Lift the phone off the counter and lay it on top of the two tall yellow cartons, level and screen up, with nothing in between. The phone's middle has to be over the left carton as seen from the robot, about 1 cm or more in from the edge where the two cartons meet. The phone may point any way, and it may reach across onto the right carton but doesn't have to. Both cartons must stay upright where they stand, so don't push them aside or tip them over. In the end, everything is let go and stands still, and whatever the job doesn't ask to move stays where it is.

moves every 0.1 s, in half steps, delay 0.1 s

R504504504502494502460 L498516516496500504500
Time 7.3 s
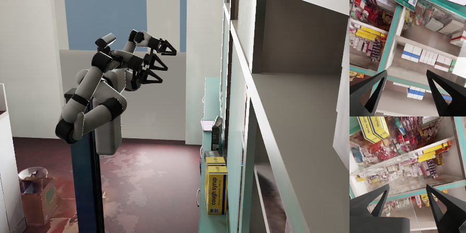C520 R493597630593537491520471593089e403642600 L505599752592538488499530595089e421645800

R509510511506490503460 L497530532493500507500
R513510513508486503470 L499546550487498509500
R514510515508484503490 L502552554487496511500
R514512515507482505500 L502554556487496511500e480544478
R512514515507482505500e514502495 L505554552487494511500e484542478
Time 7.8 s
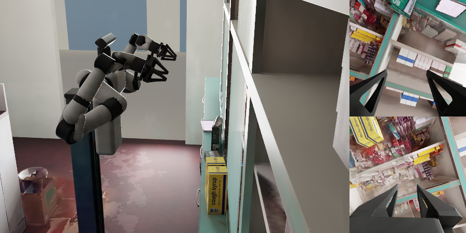C520 R495599633592539505510465593044e404642599 L504610761588545485496538593089e416651797

R512514517507482505500e512500495 L507554552487490511500
R510508519506482501500 L509556549487490511500
R510512519506482503500 L513562549485490514500
R510516517507484505500 L513562547487488511500
R510516519505484506500 L514562541487488511500
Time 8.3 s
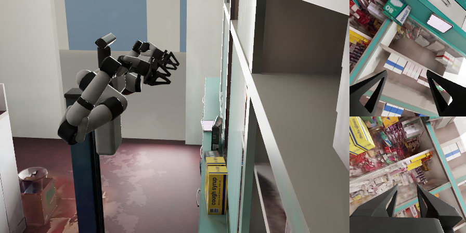C520 R498602637588542522498458591044e406642598 L507624773584552488484546587089e412658792

R510518521505482508500 L518564538487486511500
R508518521505482508500 L520564534487484511500
R506518521505482508500 L522564534487484511500
R506520521505482508500e497480494 L523566528487484513500e502524484
R506520523505482508500e497478494 L525564528487482513500e506526483
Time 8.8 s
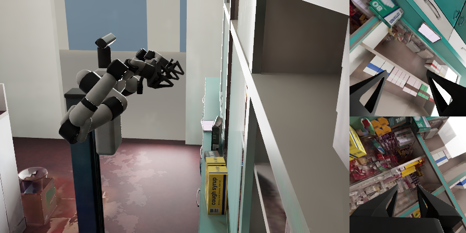C520 R500605642582544537486453587044e407640597 L512641782579561491468554578089e409663788

R506528523505482510500 L525558526489482511500
R507530525503482512500 L529558525487480509500
R505526526503482510500 L530562521487480511500
R503524526503482510500 L526558519489482511500
R503526526503482510500 L528556517489482511500
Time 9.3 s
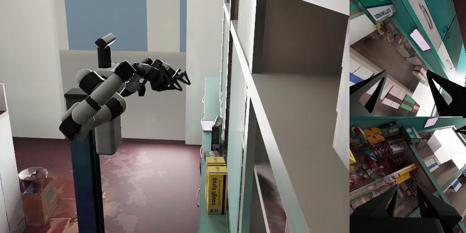C520 R501611647572548551477448582044e409637595 L519656788573568497449557565089e411667786

R503528528503480512500 L534558517487480511500
R501526526503482510500 L530550513489482509500e517514494
R499526528503484510500 L531550513489482509500e520514496
R497530532501482512500 L536552516487478511500
R499528530501482512500 L530548513491482511500
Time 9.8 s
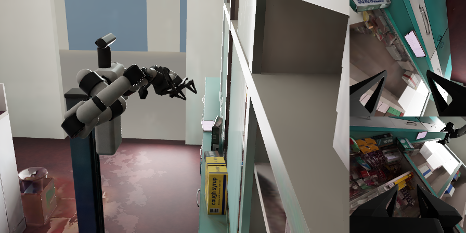C520 R501617653559551562470443576044e412634594 L527671791566575500434558547089e414669786

R497530532501482514500 L530546517491482511500
R496534535502482516500 L536552516487480513500
R497528528499486512500 L530546513489482511500
R495530531499484514500 L532540515491482511500
R492536537500482518500 L538548514490480515500
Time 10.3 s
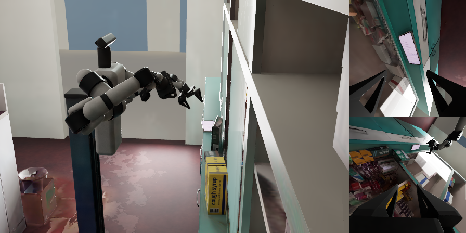C520 R501623660544556570466438571044e416628592 L535683793558582501422555530089e420669788

R493530529499486514500 L529540511491484513500
R493530531499486514500 L531534513491484513500
R492540539500484520500 L540546514488480519500
R493532531500488516500 L527536509491486515500
R493530531500488516500 L528522513493486513500
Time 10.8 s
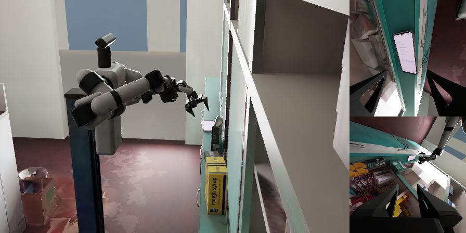C520 R499630668527561575467433567044e422622591 L542696794545589499411544512089e430667791

R492536537500486522500 L534534515490482521500e557466522
R495530527500492518500 L525526509494490517500e542466522
R497524526502494518500 L522510516496492517500
R497526532502494520500 L524516514492490521500
R497526530500494518500 L519518510492492519500
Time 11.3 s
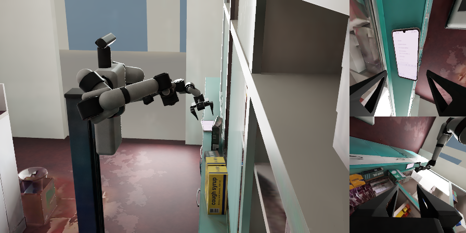C520 R498637674512564576472428564044e428616592 L548704796528596495404528499089e441661794

R497518524502494516500 L515502510495496515500e538460516
R498516522504496516500 L511502511498496516500e536452518
R496518523502498516500 L509500513500496516500
R498514520501498514500 L509496513499498512500
R499512514501498510500 L507498509499498508500
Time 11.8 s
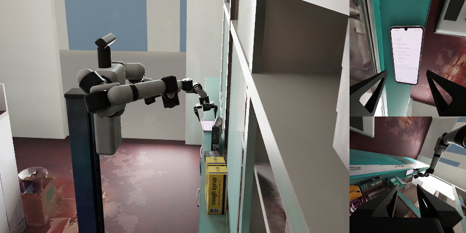C520 R497641679502564577478425563044e434611593 L551706798515598492401515495089e451653796

R499510514501500510500 L503500508499500512500e527460509
R498510516503500512500 L499500508500502518500e535450510
R500512516501500512500 L500492518502502520500
R501512512501500510500 L508480519501500514500
R501506508 L509486507
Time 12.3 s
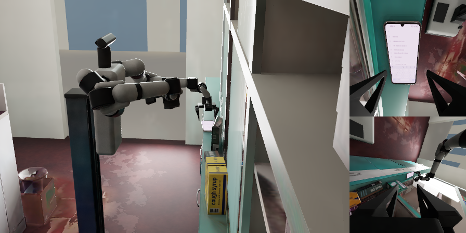C520 R497643681496564577483424563044e437609594 L550705800501600491400501496089e457646797

R501502506 Le508484503
R501502506 L496506500e501486506
R501502506 L497504506
R501502506 L501498512
L499502506
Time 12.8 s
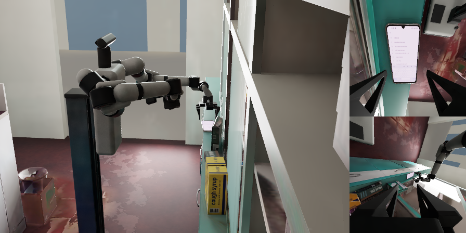C520 R497643682496564577484423562044e438608594 L550706799499599490400499497089e459644796

hold
hold
hold
hold
hold
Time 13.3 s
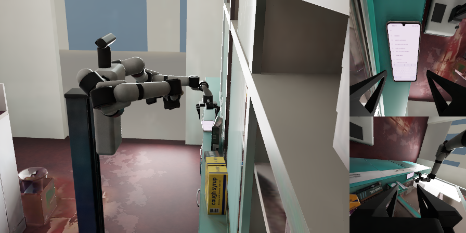C520 R497643682496563577484423562044e438608594 L550706799500600490400499497089e460644796

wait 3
L508506497
L514510495
L513516491
L509520487e512488497
L503516494e508480501
L502508498
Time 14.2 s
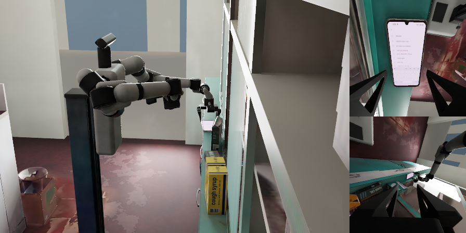C520 R497643682496563577484423562044e438608594 L551712798498599490400497497089e462643795

L511498505
L506506499
L502512498
L503516494e508494497
L503518494e508492497
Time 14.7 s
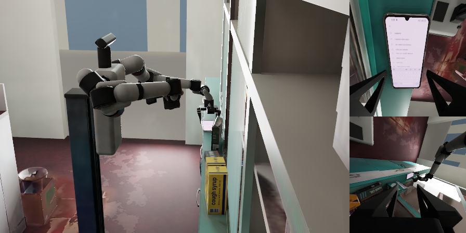C520 R497643682496563577484423562044e438608594 L552713800499600492400499496089e463642795

L503508494
L508496495
L503498494
L503500494
L501500494
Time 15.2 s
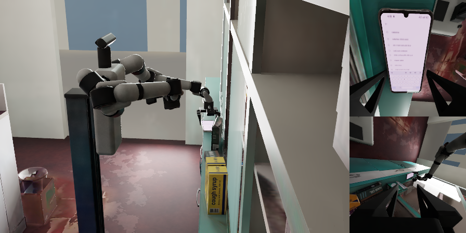C520 R497643682496563577484423562044e438608594 L551715800499600492400499496089e463641795

L502500496
hold
hold
L500500498500500500460
L500500498500500500460
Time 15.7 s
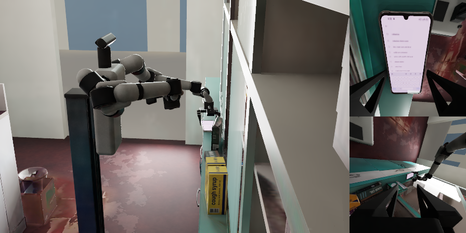C520 R497643682496563577484423562044e438608594 L552715799499600491400499496076e463642794

L500498500502500500460
L500498500502500500460
L502498500500500500460
L498482500500506498490
L494464501502512498490
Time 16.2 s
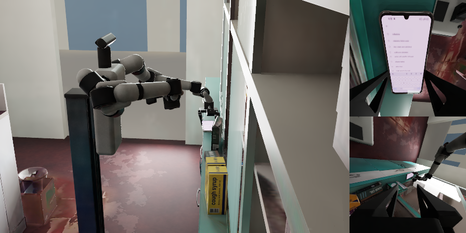C520 R497643682496563577484423562044e438608594 L551715798499600490400499497077e462639796

L487430487501524494490
L484404478503532490490
L480402462503536490490
L475416454501536490490
L471432437499536492490
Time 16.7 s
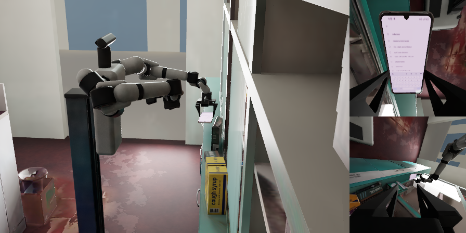C520 R497643682496563577484423562044e438608594 L548695788504599489403507524077e456628802

L471436431499536490490
L473450432497532492490
L478458444499526492490
L481464448499522492490
L480466440497524492490
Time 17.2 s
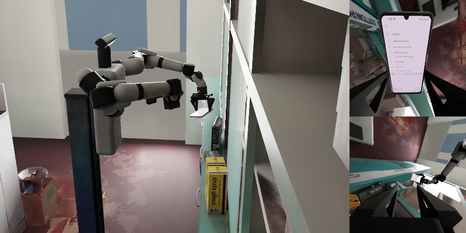C520 R497643682496563577484423562044e438608594 L541684772508598485413514548077e453614805

L480466440495526492490
L479468438495524492490
L481468438497524492490
L481470434495524492490
L481472436495524492490
